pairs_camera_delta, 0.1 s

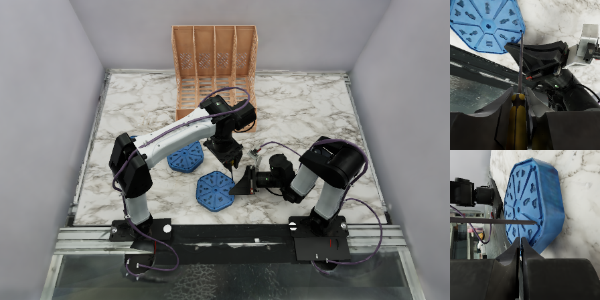R 30 144 978, -96 5 29, 30 16 94, 0. L 20 49 872, 5 47 88, 78 -57 26, 17. Camera 967, 3 -48 -88

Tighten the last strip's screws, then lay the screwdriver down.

R: position x=+1 y=+5 z=+6 rotation rx=-1.1 ry=+1.7 rz=-0.4 | L: position x=+1 y=+4 z=+13 rotation rx=-1.4 ry=-2.0 rz=+0.9 grip=-17
